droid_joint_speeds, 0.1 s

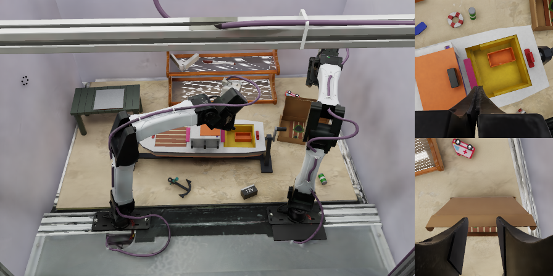R joints -17 98 100 -48 -3 -2, 431 -425 247, 68 -15 -72, -23 -97 -1, 40. L joints -68 101 99 -48 -37 -36, 248 -70 239, 75 -25 -62, -31 -95 1, 0. Camera -638 29 1172, 66 -2 -75, -4 -100 0

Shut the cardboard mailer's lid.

[0.03, 0.48, 0.33, 0.02, 0.02, 0.00, 0.55, 0.00, 0.00, 0.00, 0.00, 0.00, 0.00, 1.00]
